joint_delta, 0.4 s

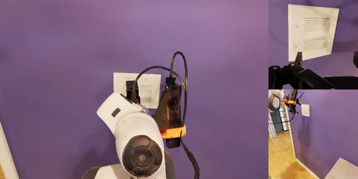R joints 7 -20 7 -152 -8 195 -83, 569 161 425, 84 23 -49, -47 -14 -87, 89. Camera -116 22 1107, 73 14 -67, 20 -98 0

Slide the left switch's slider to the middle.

R514478485475482501521500
